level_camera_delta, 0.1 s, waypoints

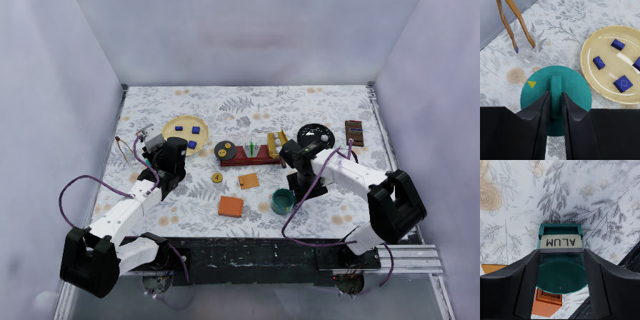R 179 898 376, 19 98 5, 29 0 -96, 49. L -292 797 476, -57 39 72, 78 0 62, 12. Camera 968, -2 87 50, 100 2 0

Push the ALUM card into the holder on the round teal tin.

R498513502500499501457 L500499500500499500488
